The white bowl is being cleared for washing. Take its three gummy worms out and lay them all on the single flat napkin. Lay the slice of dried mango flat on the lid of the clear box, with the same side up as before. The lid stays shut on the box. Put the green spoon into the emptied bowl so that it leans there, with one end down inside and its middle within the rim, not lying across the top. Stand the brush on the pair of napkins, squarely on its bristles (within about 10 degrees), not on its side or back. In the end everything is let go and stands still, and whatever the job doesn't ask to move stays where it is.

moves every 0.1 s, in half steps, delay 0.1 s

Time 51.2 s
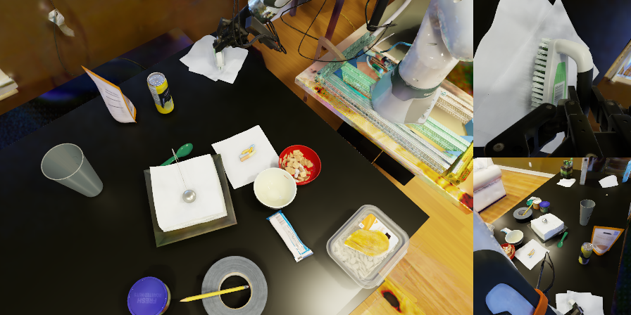C564 R484693451426566486436425486018e563552405

R492508497
R492508497
R494508496
R494508496
R494508496
R494508496
R494508496495498504516
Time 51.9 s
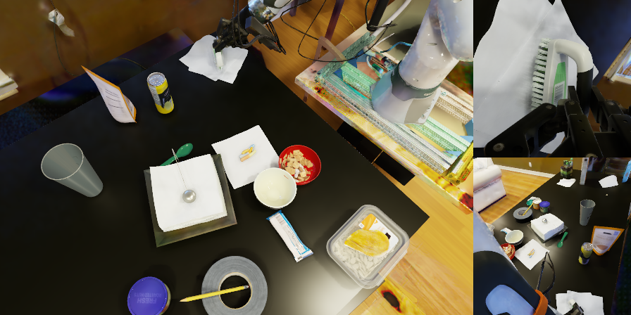C564 R484693451426566486436425486018e562552405

R494508496495498504516
R494508496495498504516
R490502497495498504507
R487490499498500505500
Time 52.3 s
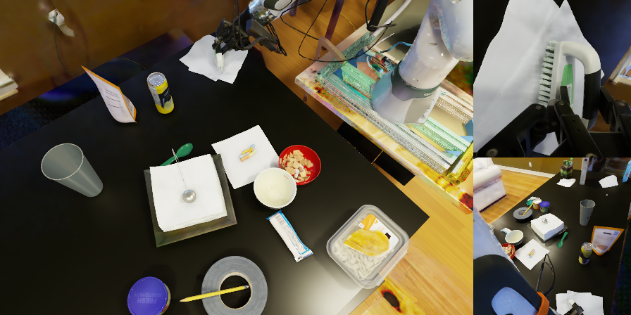C564 R484695451426566485436425487034e561553406

R491490499
R494490496
R495490498
R497490499
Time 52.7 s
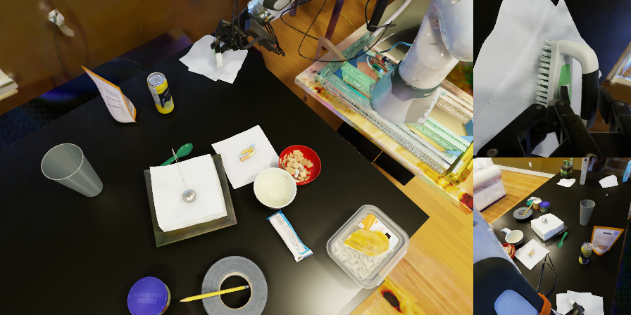C564 R483695450426565484436424487034e561554406

R500492500
R502492499
R518478501
R534464504
R555448504495502498500
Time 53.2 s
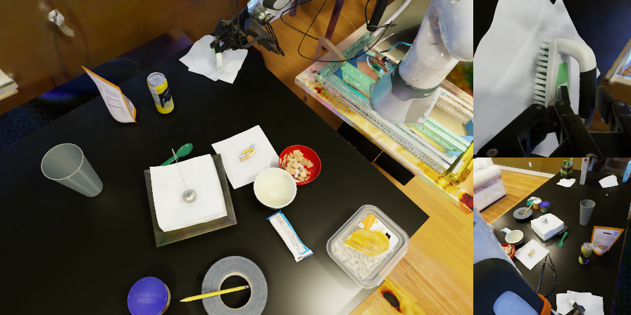C564 R483694451425564485437423488034e563552406

R574436500491504493500
R571432473486508486500
R561430447481512484500
R538444418479516480500
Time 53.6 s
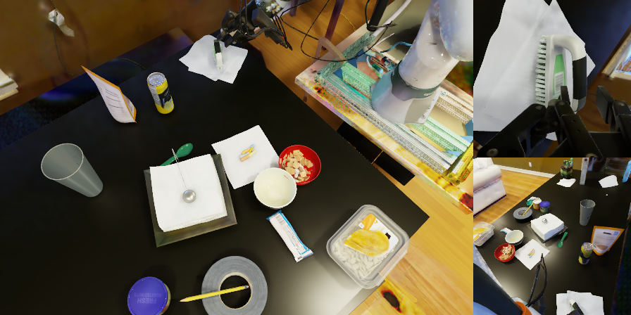C564 R490686452426565485435425494034e569546405

R520458399478516479500
R505476390478514477494
R498486393479514474494
R493494402479516476500
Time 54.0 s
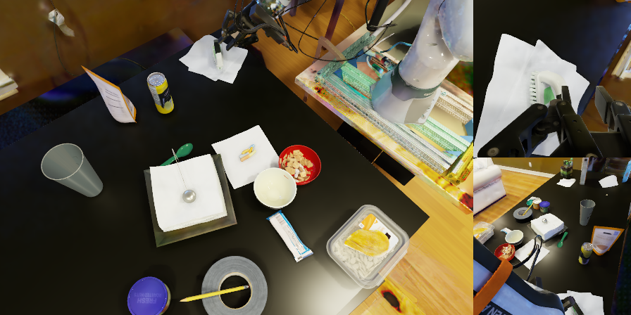C564 R489681437430570483429430507027e574540400

R489498408479518476500
R486500411479518476500
R483500414480518478500
R479500416480518478500
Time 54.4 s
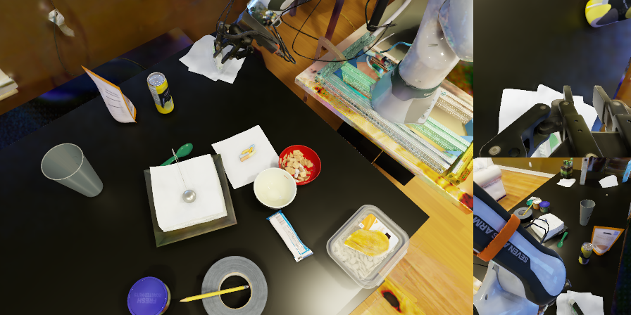C564 R486681423436574480423439520027e575539395

R475500417482518477500
R474500420482518477500
R471502419482518477500
R472504421482520477500
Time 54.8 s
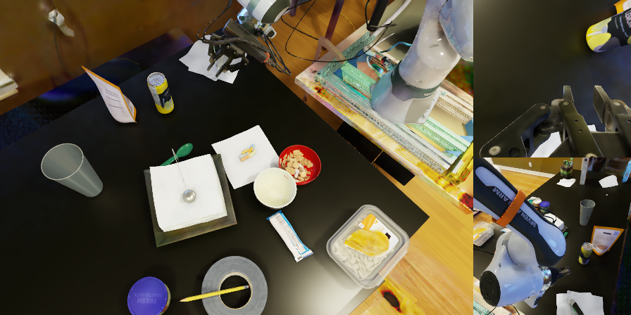C564 R482681409441577477421449533027e574539390

R470506421484520476500
R470510421484518476500
R468514420484518476500
R467516423484518476500
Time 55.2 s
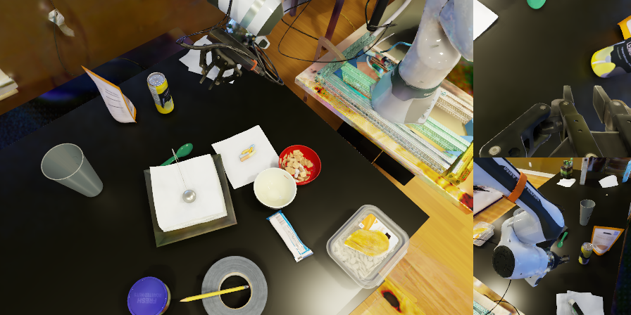C564 R477680395446580473420460545027e574539387

R467518423484520476500
R467520423484520476500
R464520422484520476500
R464524422486520476500
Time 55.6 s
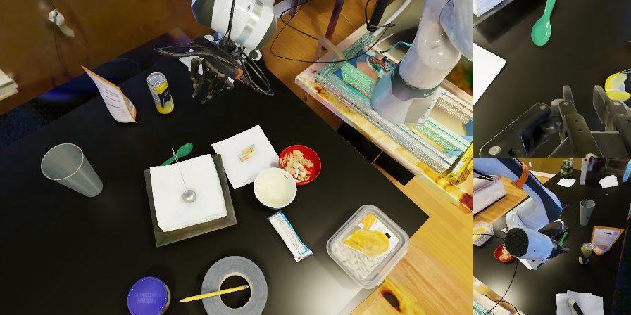C564 R473680382451581468421474555027e571541383

R462526423487520477500
R462532423487520477500
R460536423487520477500
R471534449491514482500
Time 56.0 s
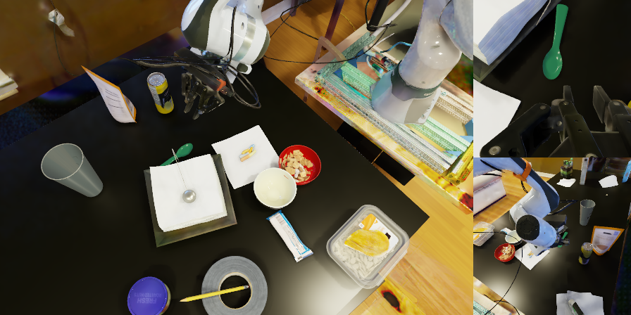C564 R468682370456583464424487563027e568544380

R471538456491514484500
R473540461492514486500
R473540459492512486500
R480534467495508487500
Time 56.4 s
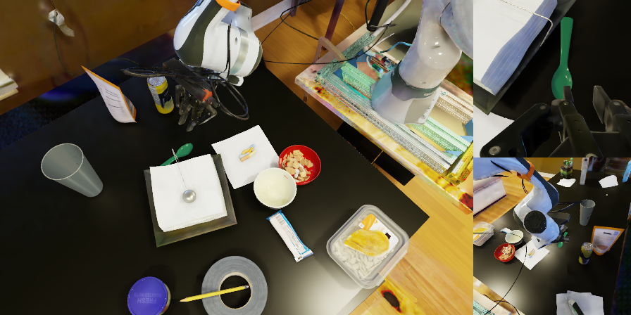C564 R464685363459583463427495569027e565548378

R482536473496506489500
R487536477494506490500
R487534479494506490500
R488534481494506491500
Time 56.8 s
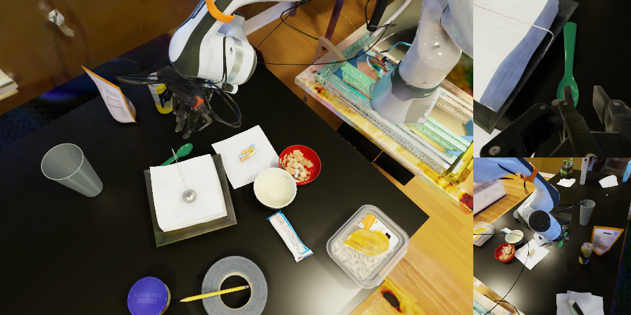C564 R462688360460583461429500571027e562551376

R489532483496504491500
R491530482496504491500
R491528482496504491500
R491528482497504493500
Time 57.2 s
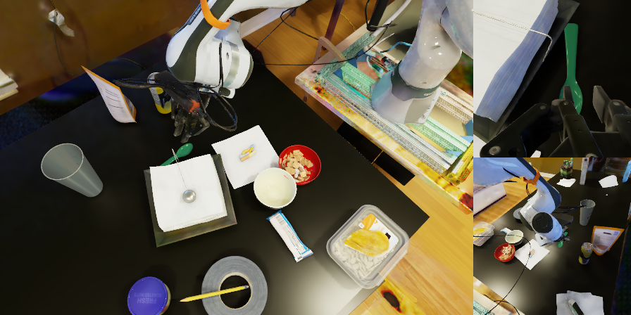C564 R461691358461583460431503573027e560553376

R494524485498502494500
R497520488
R499516492
R499514492
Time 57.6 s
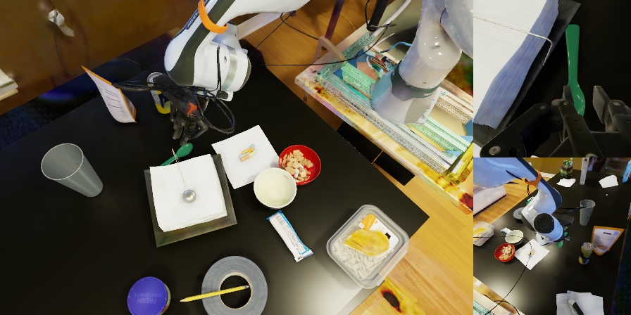C564 R460692357462583460431504573027e559554376

R500512494
R500512494
R500512494
R500510496
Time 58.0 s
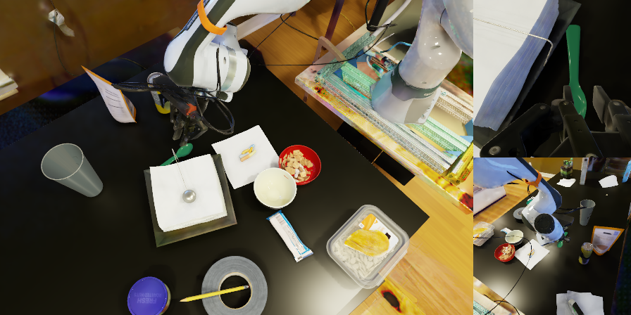C564 R460693356462583459432505573027e559555375

R500506500
R500502504
R500500504
R500498504
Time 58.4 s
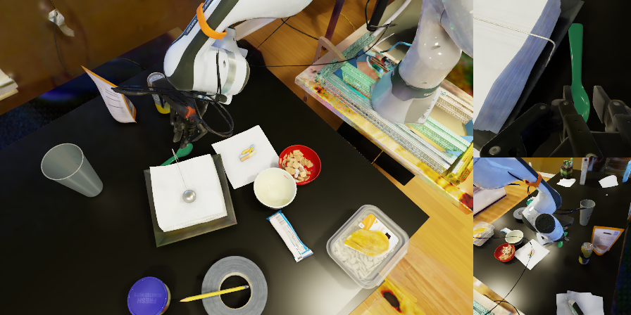C564 R460694356463584460432505573027e558555375

hold
hold
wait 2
R494512491503500497500
R487528484504500494500
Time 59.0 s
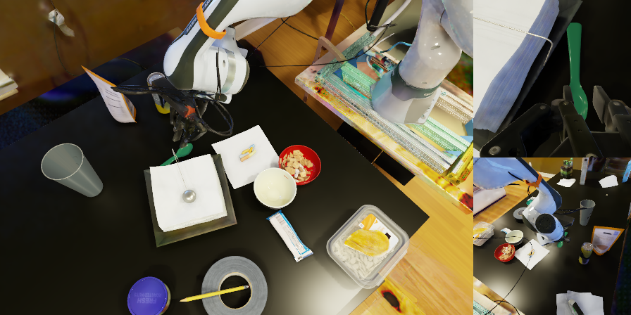C564 R460694356463584460432505573027e558556374

R481540480504500494500
R478548479505502496500
R480540489
R481536495
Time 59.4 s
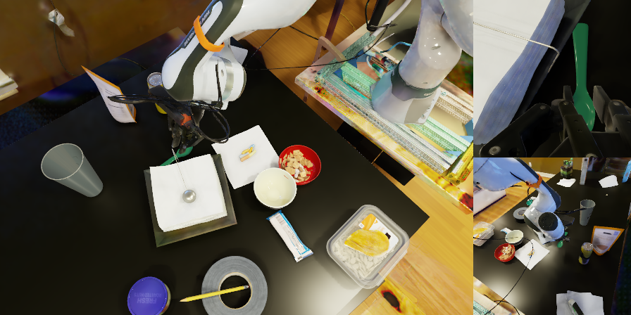C564 R458699352466585460432507573027e556559372

R480532497
R480528499
R483522500
R485520500
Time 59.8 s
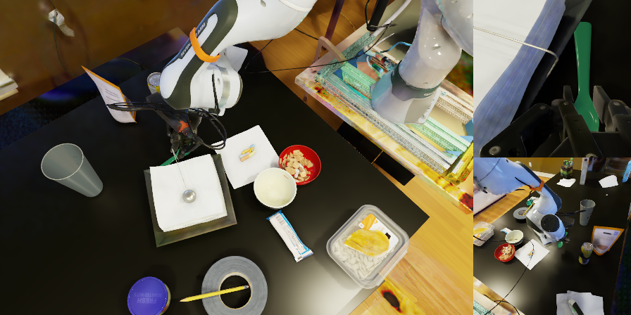C564 R457702351467585460432507573027e554563371

R486518497
R487516499
R488518498
R488518498
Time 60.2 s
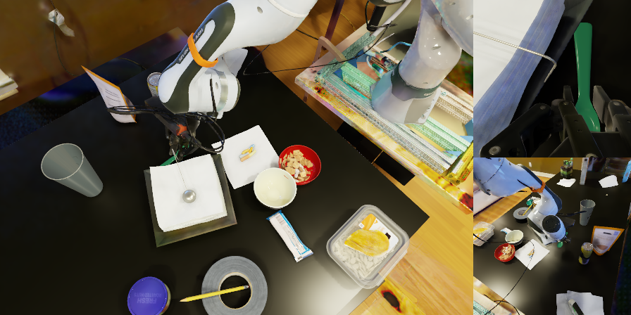C564 R456704350467586460431507572027e552565370

R489516500
R489514500
R492510501
R493508503
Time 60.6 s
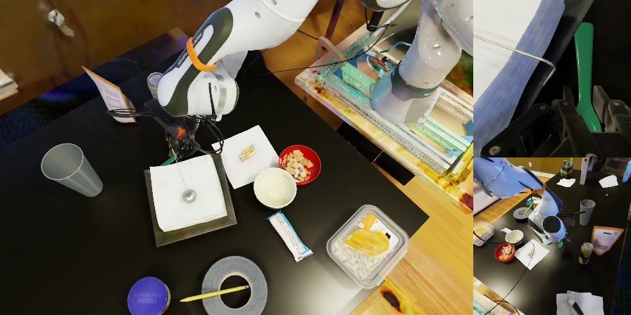C564 R455706350467586460431507572027e552566370

R494506502
R494504502
R495504504503504503473
R496504501501502502473
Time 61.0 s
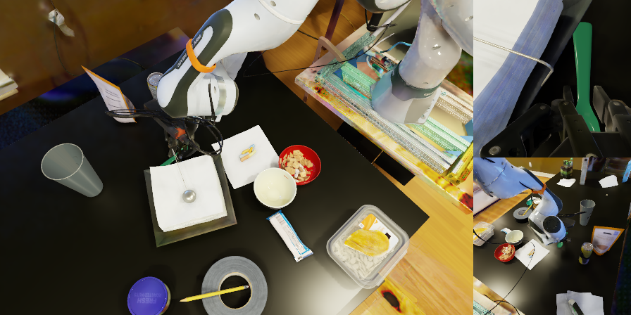C564 R455706350466586461432506573024e552567370

R497502499501502502476
R499502498498502501485
R499502498498502501486
R500502500498500501486
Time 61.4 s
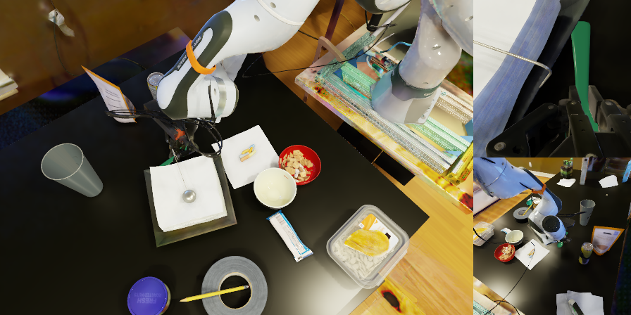C564 R454706350465586462433505574015e551567370

hold
hold
hold
hold
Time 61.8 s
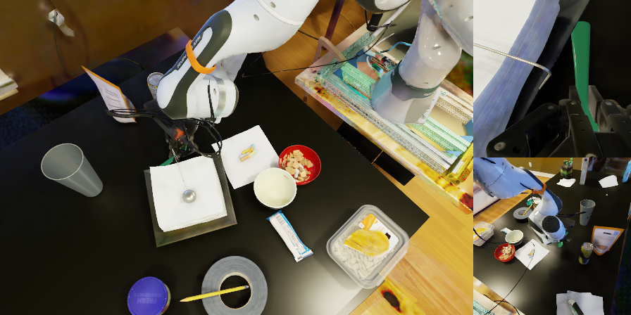C564 R454706350465586462433506574015e551567370

hold
hold
hold
hold
